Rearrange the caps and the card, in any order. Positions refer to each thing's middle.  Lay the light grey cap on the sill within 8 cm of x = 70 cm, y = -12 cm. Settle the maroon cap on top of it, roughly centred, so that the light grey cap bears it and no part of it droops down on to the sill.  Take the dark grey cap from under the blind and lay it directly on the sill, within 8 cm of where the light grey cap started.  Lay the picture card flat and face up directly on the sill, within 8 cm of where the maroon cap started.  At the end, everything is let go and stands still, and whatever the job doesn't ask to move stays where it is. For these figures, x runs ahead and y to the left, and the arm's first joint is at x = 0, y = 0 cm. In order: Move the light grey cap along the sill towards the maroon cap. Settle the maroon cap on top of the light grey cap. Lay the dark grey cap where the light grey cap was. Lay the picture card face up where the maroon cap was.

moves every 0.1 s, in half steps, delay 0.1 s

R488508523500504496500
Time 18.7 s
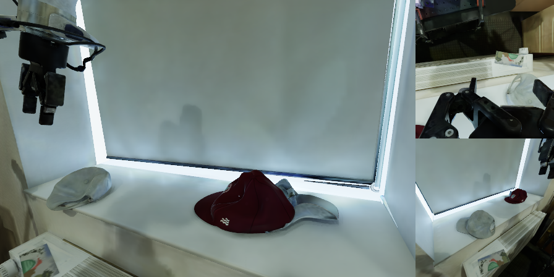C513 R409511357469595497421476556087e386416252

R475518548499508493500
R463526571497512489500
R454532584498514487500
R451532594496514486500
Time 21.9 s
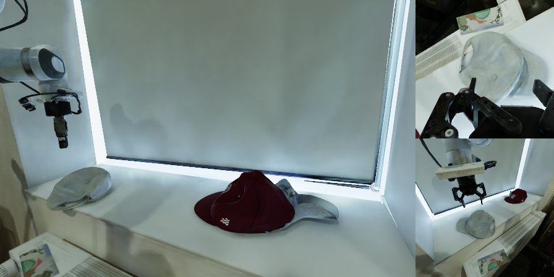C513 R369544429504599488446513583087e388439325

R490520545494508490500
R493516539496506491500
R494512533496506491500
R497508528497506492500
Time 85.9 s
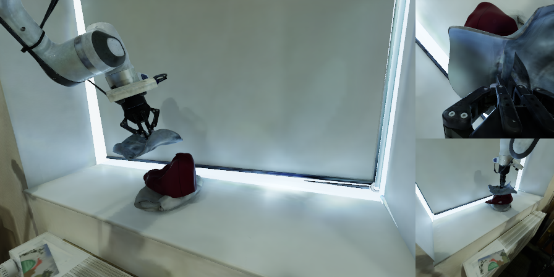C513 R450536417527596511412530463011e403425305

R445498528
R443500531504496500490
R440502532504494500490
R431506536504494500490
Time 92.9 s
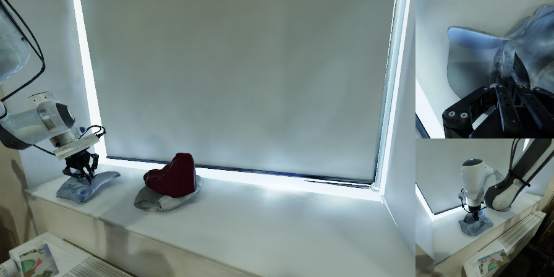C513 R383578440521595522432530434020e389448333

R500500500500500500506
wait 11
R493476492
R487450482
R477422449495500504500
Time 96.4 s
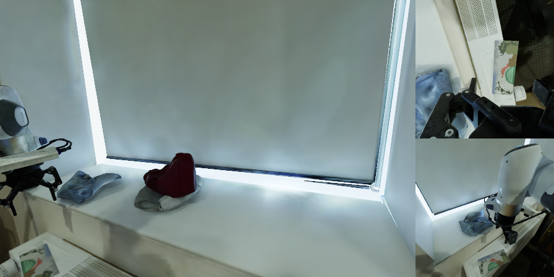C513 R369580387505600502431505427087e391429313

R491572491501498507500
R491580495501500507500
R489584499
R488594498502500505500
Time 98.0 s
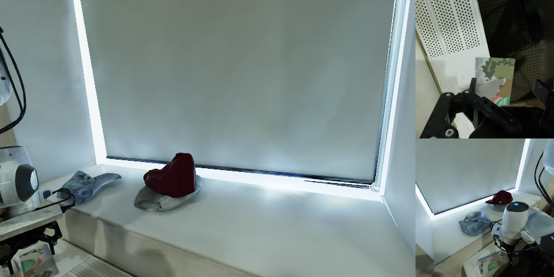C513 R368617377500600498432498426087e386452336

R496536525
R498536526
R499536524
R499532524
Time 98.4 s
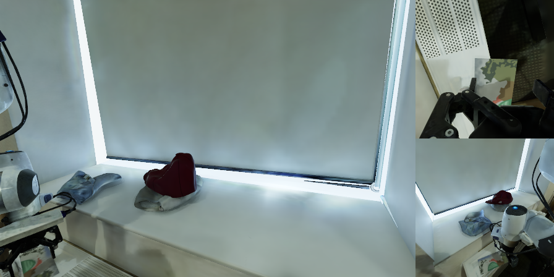C513 R368620378500600498432498426087e385454337

R497526523
R497520523
R499516524
R499514524
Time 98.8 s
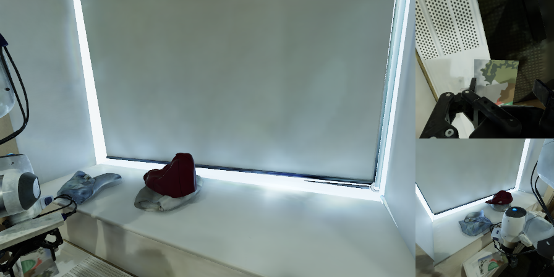C513 R367622378500600498432498426087e385456338

R499514524
R499514520
R498512512
R499508506
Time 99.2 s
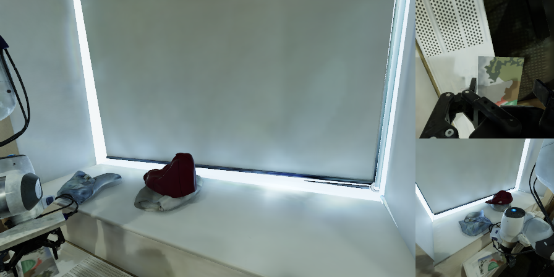C513 R367623380500600500432500427087e384457339

hold
hold
R500496500
R501496498
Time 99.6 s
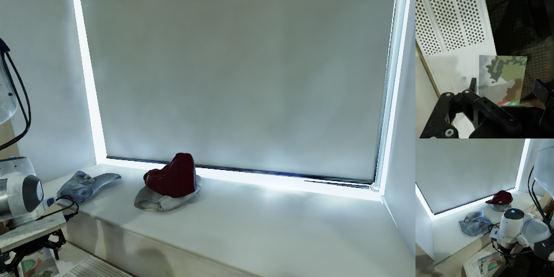C513 R367624381500600500432500427087e384459340

R501496498
R499496497
R499496497
R499496497
R499496497
R499496497
R499496497
R499496497
R501496498
R501496498
R501496498
R501496498
R501496498
R504504497
R505512498
R507518499
R509518500
R506524501
R504530500
R502534501
R501534503
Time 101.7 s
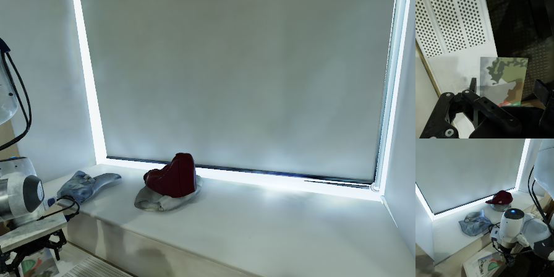C513 R368625380500600500432500427087e384459340

R501536507
R500532509
R501528512
R501526512
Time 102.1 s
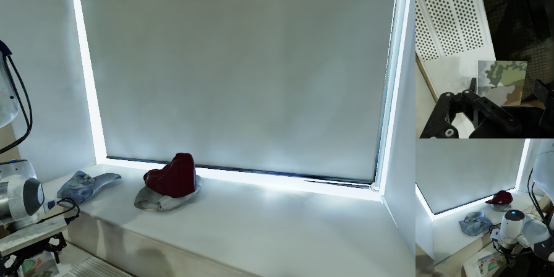C513 R368626379500600500432500427087e384460340

R500524513
R500522513
R498522512
R499522511
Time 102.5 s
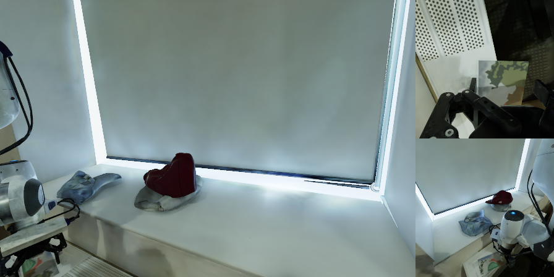C513 R368627380500600500432500427087e384461341

R499516506
R500510504
hold
hold
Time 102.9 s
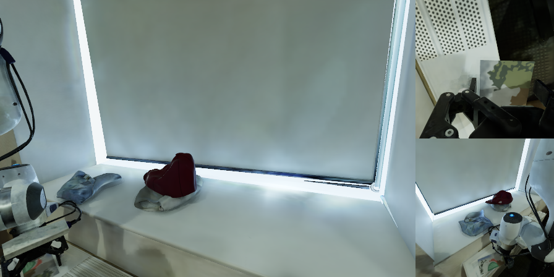C513 R368630381500600500432500427087e383464342

R500494500
R501494498
R502494496
R502494496
R502494496
R502494496
R502494496
R502494496
R502494496
R502494496
R500496496
R500496496
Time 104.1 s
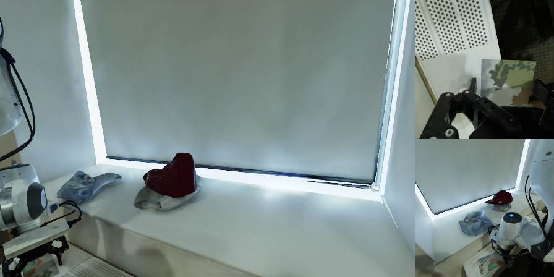C513 R368630381500600500432500427087e383464342

R499498497
hold
hold
hold
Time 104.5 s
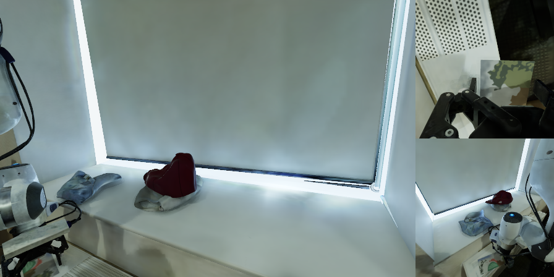C513 R368629381500600500432500427087e383463342

hold
R500502500
R500506500
R500508500499500502494
R500508500499500502494
R500510500499500502493
R500512500
R500512500499500502495
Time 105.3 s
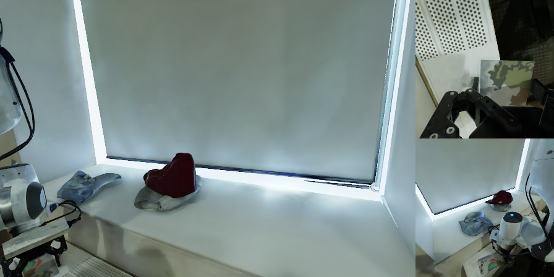C513 R368629381500600500432500426079e383463342

R500514500
R500514500499500502495
R500516500
R500516500499500502488
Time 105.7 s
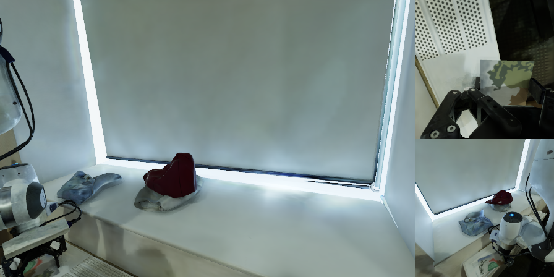C513 R368629381500600500432500426075e383463342

R500516500499500502489
R500516500499502502489
R500516500
R500516500
R500516500
R500516500
R500516500
R500516500
R500498500
R500482500
R497468494
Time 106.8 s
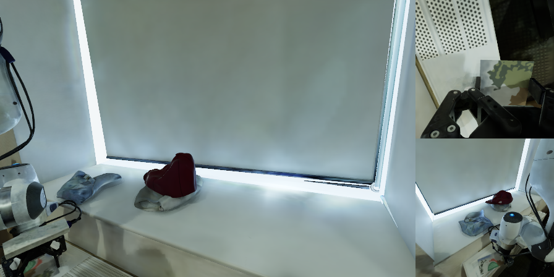C513 R368629381500600500432500426075e384463342

R493454487
R493456487
R494460490
R497468492
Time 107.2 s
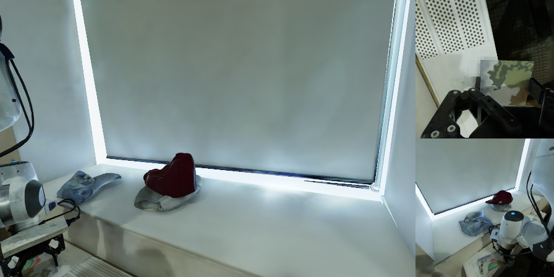C513 R367626380499600501432500426075e384461341

R499474493
R501478494
R500480496
R500482496
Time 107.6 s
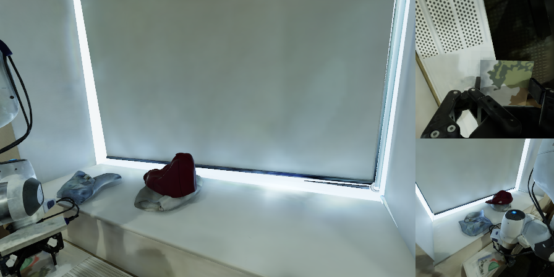C513 R367625380499600501432500427075e384459340

R501486498
R501492498
hold
hold
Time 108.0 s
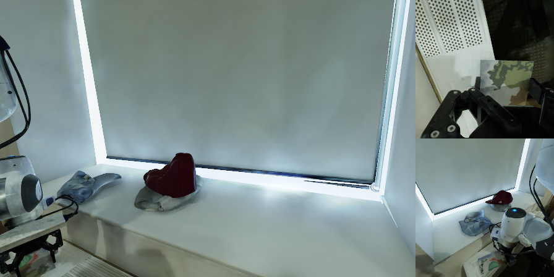C513 R367623380499600500432500427075e385457339

R500504500
R499504502
R499504502
R499504502
R499504502
R499504502
R499504502
R499504502
R499504502
R499504502
R499504502
R499504502
R499504502
R499504502
R499496484
R502488467
R522466446
R541442431
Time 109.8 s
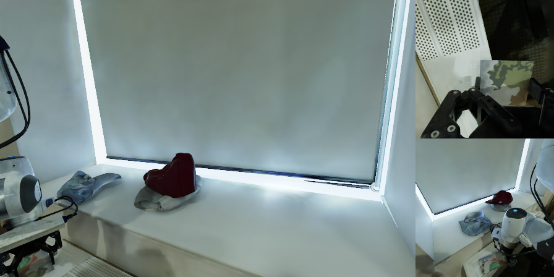C513 R368623376499600499432498427075e385456338

R572414427
R593390427
R608376432504496500490
R582398451504496500490
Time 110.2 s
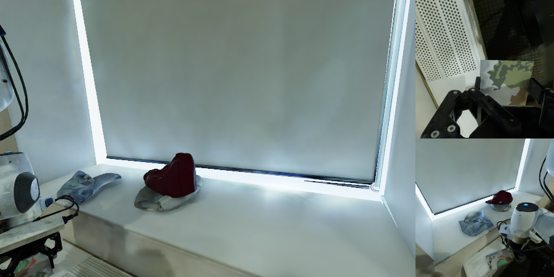C513 R379615367499600498430498428075e390448333

R584398452504494500490
R586400453503494499490
R599394450503494499490
R615386454
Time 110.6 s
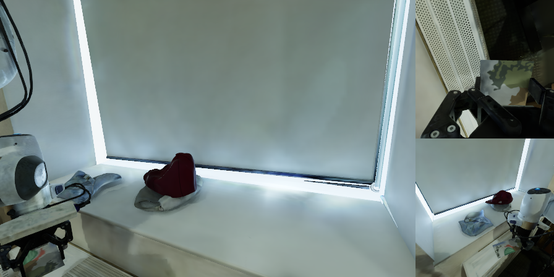C513 R392604363499600499430498428075e401437322

R623382454503494499490
R627382456502494496490
R629386457502496496490
R626390458501496494490
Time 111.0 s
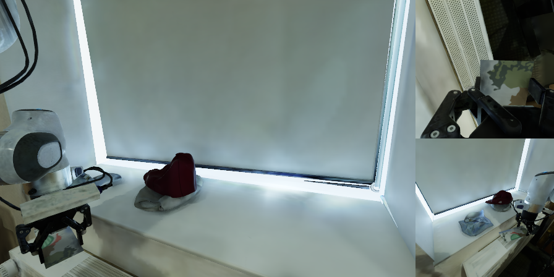C513 R410589359497600500430498428075e410427305

R624394461501494494490
R625398464499494493490
R626400467499494493490
R629402473500494491490
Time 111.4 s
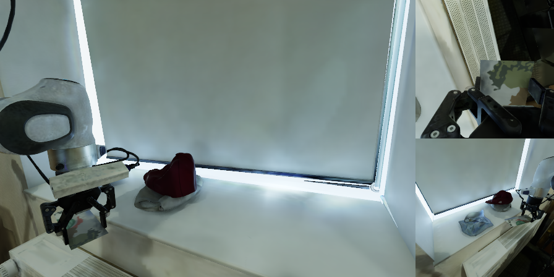C513 R427578356496600501430498428075e408420292

R631402483500494491490
R620412491499494493490
R607424495498496495490
R598432498
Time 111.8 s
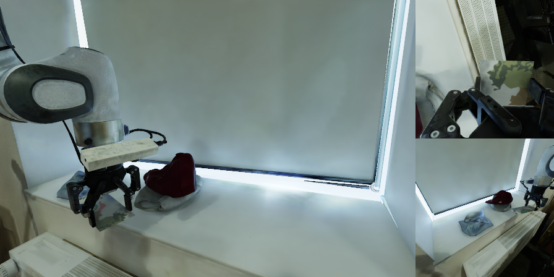C513 R445566354498600500431499428075e401417286

R568452500
R568454500
R572452500
R586446500
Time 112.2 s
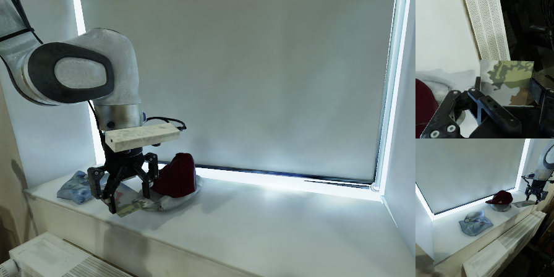C513 R457559354498600500431499428075e402417284

R572456500
R577458500
R580460502
R592458505
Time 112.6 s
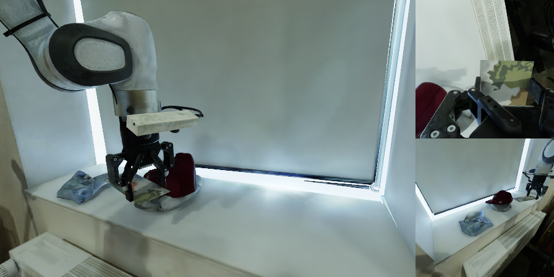C513 R466552355499600501431500428075e403417283

R575468503
R580472506
R586474509
R596470510
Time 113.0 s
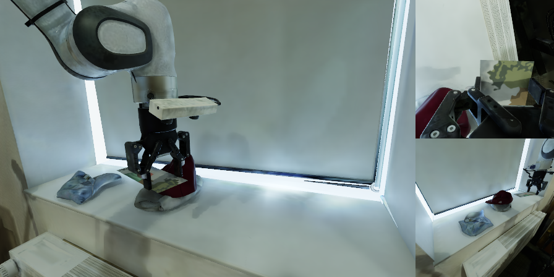C513 R477547355499600501431500428075e406418283

R579476510
R585480511
R590480513
R600478516
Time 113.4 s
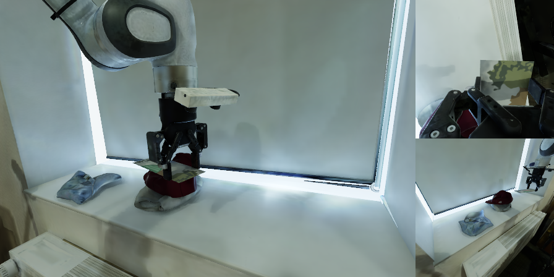C513 R487543357499600501431500428075e412419284

R584484512
R587490514
R593496517
R603496523
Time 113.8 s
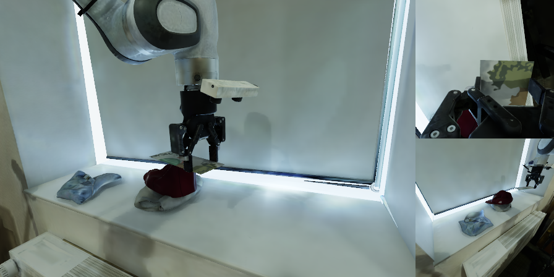C513 R498541359499600501431500428075e419422286

R586498518
R587510523
R590520527
R599528532
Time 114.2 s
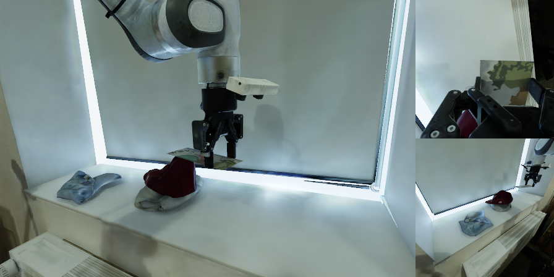C513 R507541362499600501431500428075e426426288

R580524524
R575540526
R569554527
R571568533
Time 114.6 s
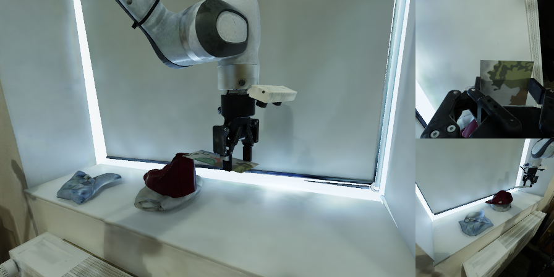C513 R518546365498600502431500428075e436433291

R559554526
R552564525
R547572522
R547582522498498495490
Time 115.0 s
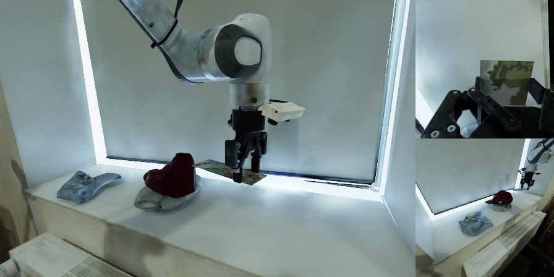C513 R522554368497600501431499427075e442439294

R542566520499498493490
R540572519497498492490
R536578517497498492490
R535582516497500492490
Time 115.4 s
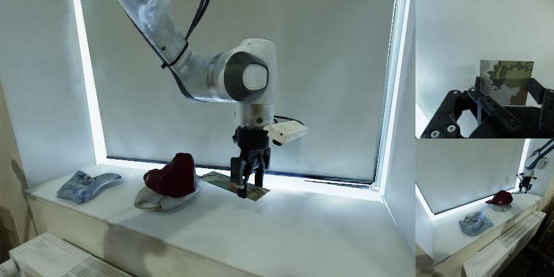C513 R525566370496600501432498427075e448447297

R533570515497500492490
R530564511498500490490
R528554510498500490490
R527546509498500490490
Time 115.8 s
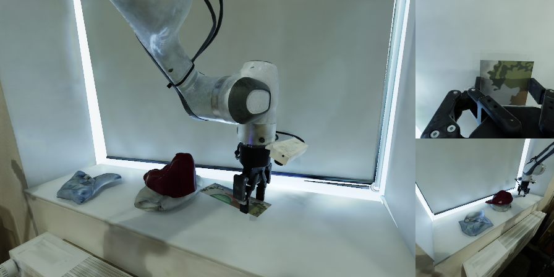C513 R526576371495600501432498427075e451453300

R526540507497500492490
R526534507496500491490
R524530506497500489490
R524526506497500489490
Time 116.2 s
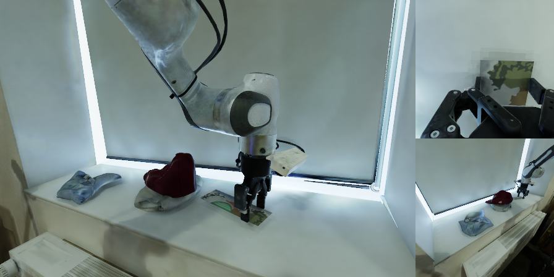C513 R526582371495600501432498427075e453456301

R521526507498500490490
R522524505497500492490
R522524505497500492490
R522518505497500492490
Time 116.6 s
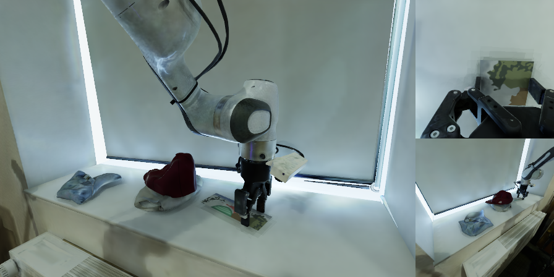C513 R526585372495600501432498427075e454458301

R522512505497500489490
R522508505497500489490
R520506504497500489490
R520504504498500490490
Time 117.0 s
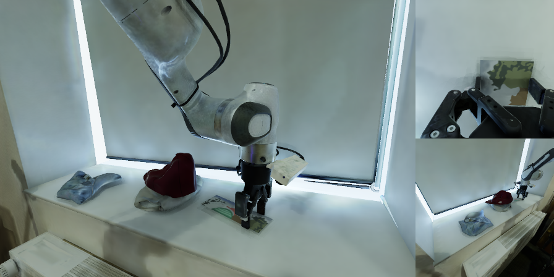C513 R527586372496600501432498427075e454459302

R521504502497500492490
R517504502497500492490
R511504501
R505504503
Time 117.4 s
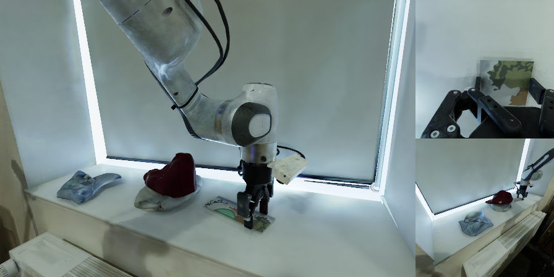C513 R529586372499600500432500427075e454459303

hold
hold
hold
hold
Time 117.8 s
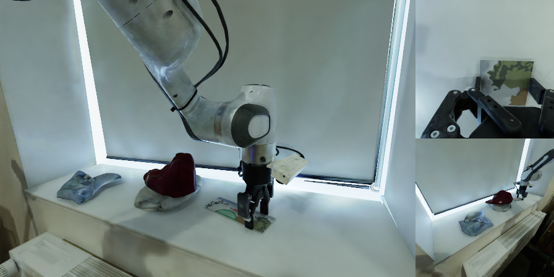C513 R529586372500600500432500427075e454460303

hold
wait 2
R498498499501500503514
R498498499501500503512
R498498499501500503512
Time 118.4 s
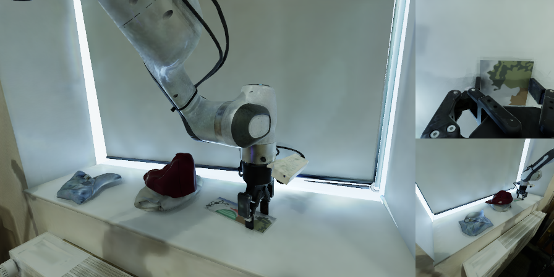C513 R529586372500600500432500427079e454460303

hold
hold
hold
R496500500
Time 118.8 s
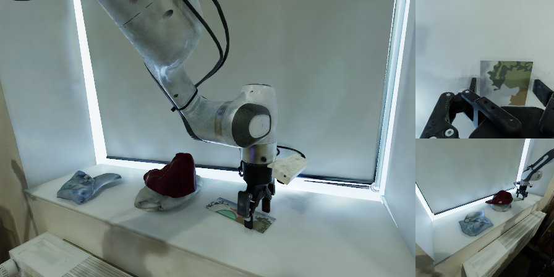C513 R530586372500600500432500427087e454460303

R495500502
R495500502
R496500503
hold
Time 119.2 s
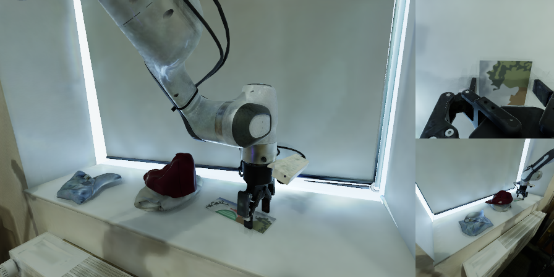C513 R529586372500600500432500427087e454460303

hold
hold
hold
hold
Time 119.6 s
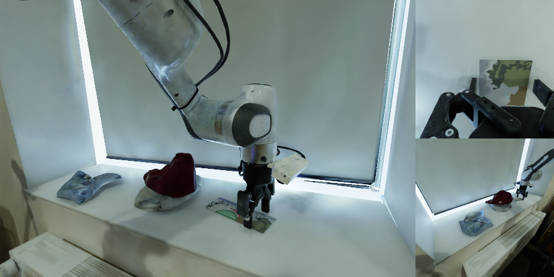C513 R529586372499600500432500427087e454460303

hold
hold
R499476497
R498454495
R493418487
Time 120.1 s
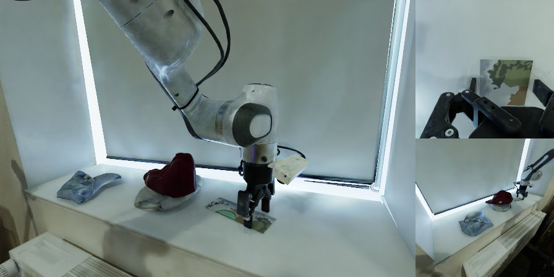C513 R530585373499600501432500427087e453458302

R487390477
R476368460
R465358446
R450362427
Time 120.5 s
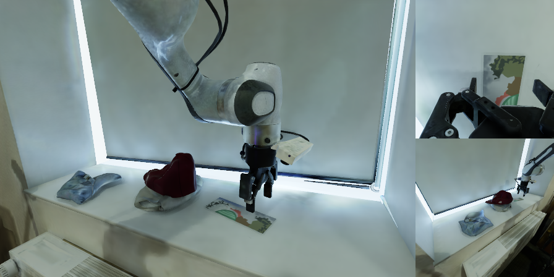C513 R531570372499600502432501427087e450451299

R443368416
R447410429
R454448446
R462480464
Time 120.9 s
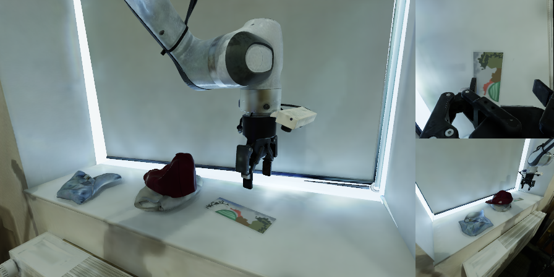C513 R527554364499600502432501426087e444441294

R470498475
R478500482
R484498483
R487494486
